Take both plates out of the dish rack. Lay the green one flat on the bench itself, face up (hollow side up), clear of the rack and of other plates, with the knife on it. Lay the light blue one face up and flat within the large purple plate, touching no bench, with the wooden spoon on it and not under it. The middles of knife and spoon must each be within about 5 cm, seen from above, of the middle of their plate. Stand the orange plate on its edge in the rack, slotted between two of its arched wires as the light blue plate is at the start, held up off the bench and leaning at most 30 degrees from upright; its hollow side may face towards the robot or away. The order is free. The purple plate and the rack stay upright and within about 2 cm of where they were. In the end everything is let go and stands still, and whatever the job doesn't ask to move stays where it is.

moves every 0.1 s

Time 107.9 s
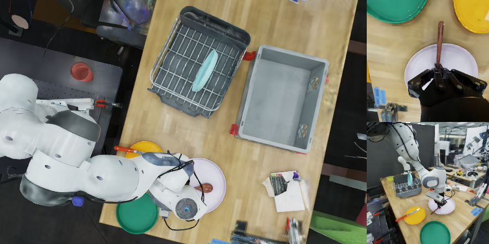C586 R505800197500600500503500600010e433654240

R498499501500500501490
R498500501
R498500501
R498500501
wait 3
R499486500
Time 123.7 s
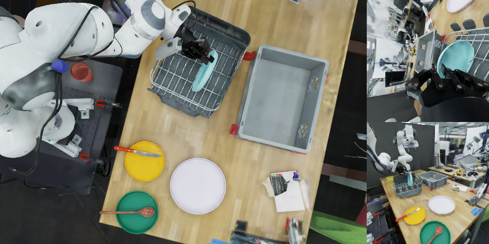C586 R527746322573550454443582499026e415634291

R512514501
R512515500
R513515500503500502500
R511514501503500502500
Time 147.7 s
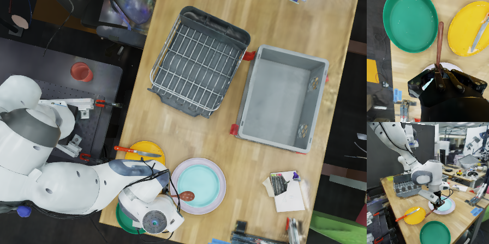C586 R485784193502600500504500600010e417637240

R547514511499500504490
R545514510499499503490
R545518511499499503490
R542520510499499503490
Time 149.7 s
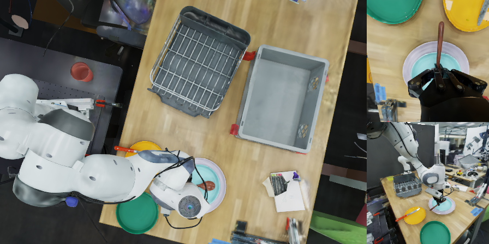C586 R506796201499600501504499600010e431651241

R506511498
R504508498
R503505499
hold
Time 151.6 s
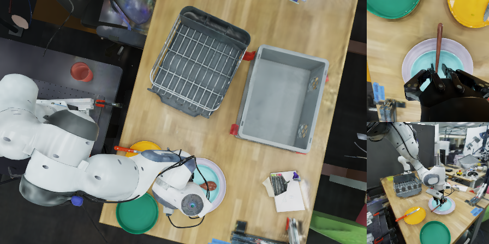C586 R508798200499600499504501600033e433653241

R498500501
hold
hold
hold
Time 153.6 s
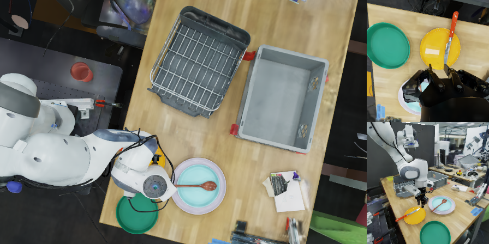C586 R469783220487599503509498600044e410629252

R464496518498502501500
R464497518
R466497518498502501500
R466498519
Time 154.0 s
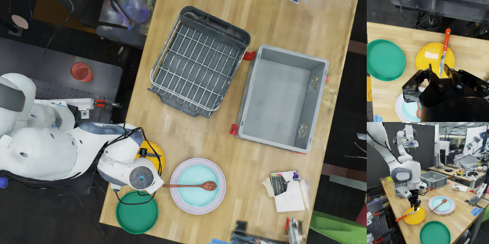C586 R457784226484599503510499599044e404626255

R465498519498502501500
R468498517
R467499517499502500500
R469500516499502500500
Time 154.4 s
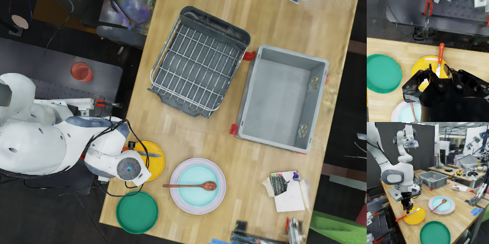C586 R444785233481598504512499599044e400623256

R472501515
R482499510
R487501507498501499500
R492502505
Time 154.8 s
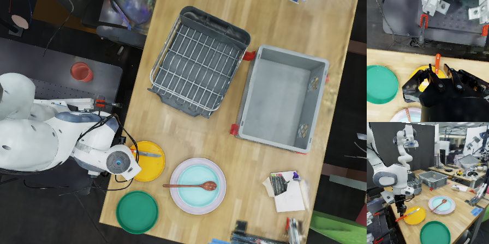C586 R435787237479598504513499599044e397622257

R494503503
R496503502498502498500
R498503501
R501502500
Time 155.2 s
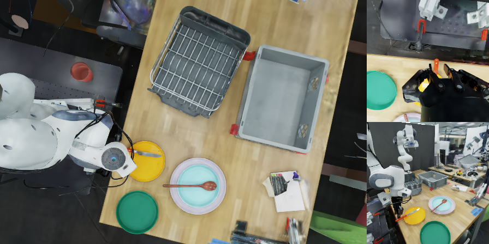C586 R430788240478598504514499599044e397622258

R502502500499501499500
R502502499
R503502499
R504502498
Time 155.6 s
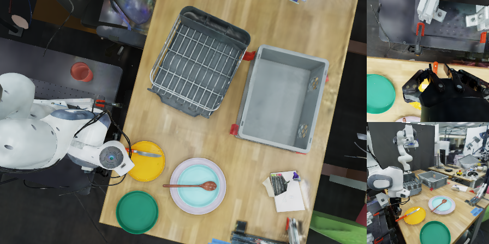C586 R428789241477597504514499599044e397622258

R507502497
R509501496
R510501495
R510500495
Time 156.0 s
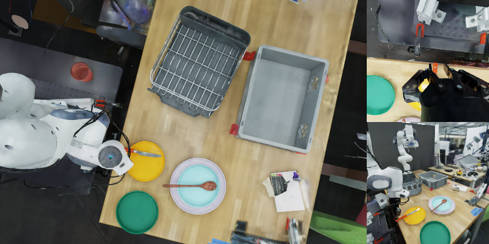C586 R427789241478597504514499599044e397622258

R510500495
R509500496
R507501496
R505501497
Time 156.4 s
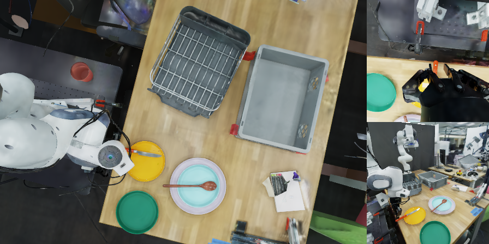C586 R429789240479598503514500599044e397622258

R503501498
R501502499
hold
hold
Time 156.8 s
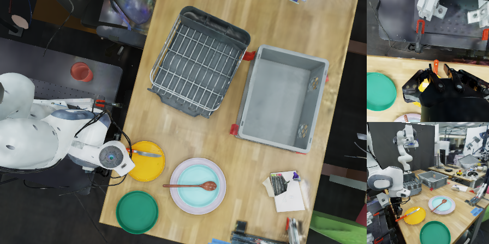C586 R430789240479598503514500599044e397622258

hold
hold
hold
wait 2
R502508500500501500500
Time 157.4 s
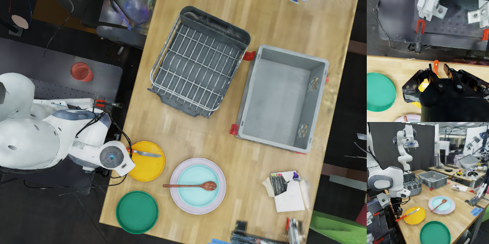C586 R430789240479598503514500599044e398623257

R503514500500503500500
R503519501500503500500
R502518501500503500500
R501518502
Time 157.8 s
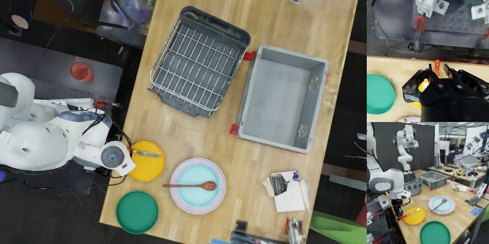C586 R430793239480598503516501599044e403625256

R502515502
R502514503
R502513503
R502512504
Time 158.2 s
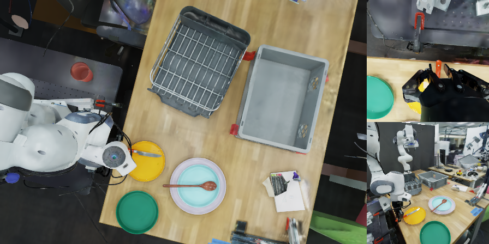C586 R430797239480598503516501599044e408628254

R502512504
R502509504
R502507504
R501504504
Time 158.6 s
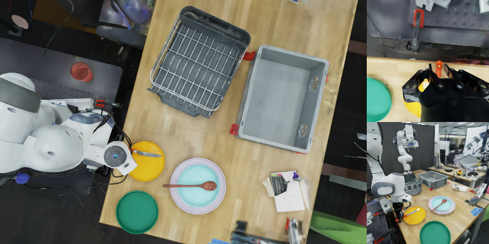C586 R430799239479598502516501599044e411629254

R501502503
R501501503
R501500503
R501500503
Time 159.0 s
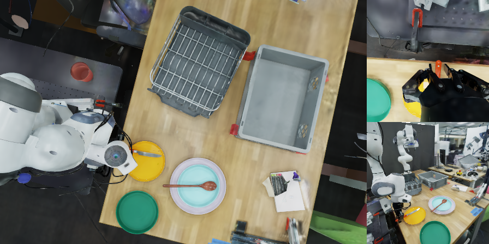C586 R431800240479598503517501598044e412630254

hold
hold
hold
hold
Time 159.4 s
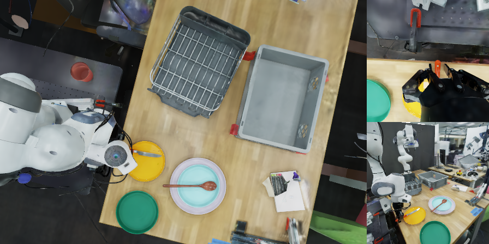C586 R431800240480598504518500598044e412630254

R499499499500499500460
R500499500500499500460
R500499500500499500460
R500499500500500500468
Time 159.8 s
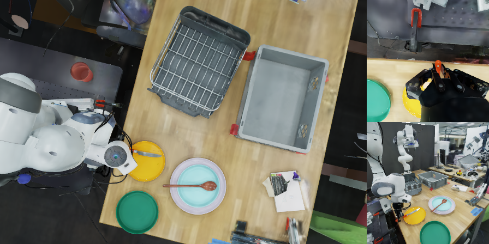C586 R431800240480598504518500598020e412630253

R500499500500500500477
R500499500500500500482
R500499500500500500482
R500499500500500500482
R500485500
R500471500
R498459486
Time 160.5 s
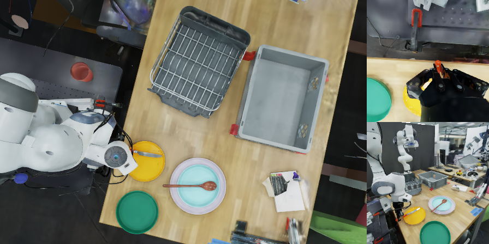C586 R431799240480598504518500598018e411629254

R495450473500500501490
R491456461
R489464455500499501490
R489475458
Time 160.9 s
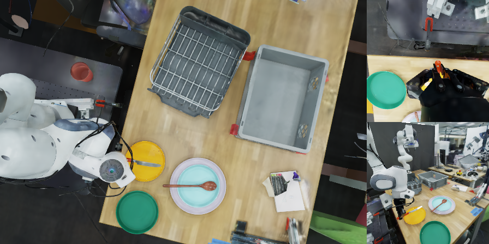C586 R431788231480598504518500598018e397623255

R489484456500499503490
R490489454500499503490
R492492456500499503490
R492495453500499503490
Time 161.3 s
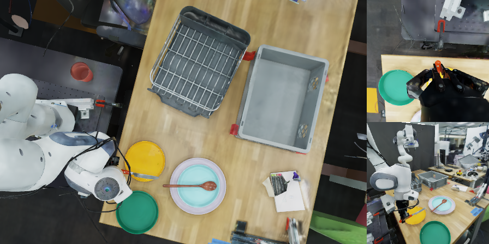C586 R429783217480598505519499598018e393622253

R491498451500499504490
R491501453500499505490
R490503451500499505490
R491505449500499505490
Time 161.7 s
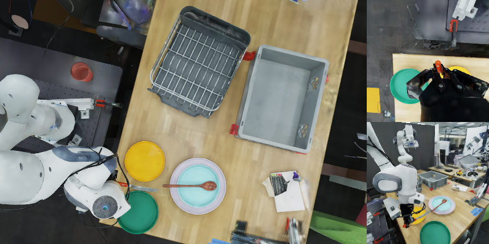C586 R428783204479598505518499598018e395623249

R491506453500499505490
R491508452500499504490
R491509451500500504490
R492509454501500504490
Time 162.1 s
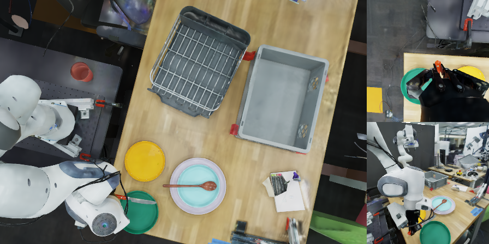C586 R426784191478598504518500598018e399626244

R492513455501500504490
R493516459501500504490
R494517464501500504490
R495516470501500504490
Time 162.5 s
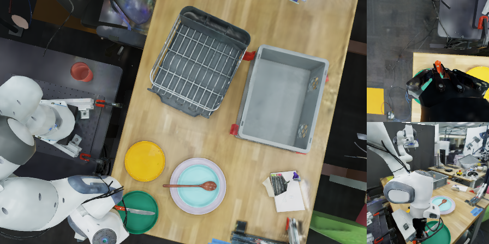C586 R425787180477597504518501598018e403630238

R496518480501500503490
R497518488501500503490
R498517494
R500516496
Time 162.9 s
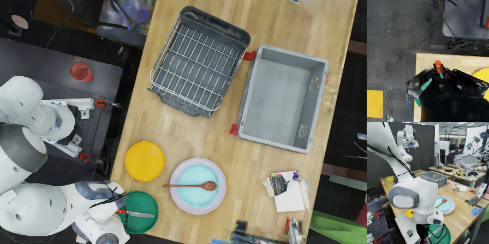C586 R424791177475597504518500598018e407634235

R501515496
R501514496
R501514495
R501513495
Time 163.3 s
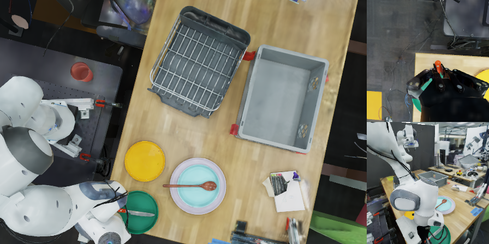C586 R424794177474597505518500598018e409636233

R501510496
R501508496
R501505496
R501504496
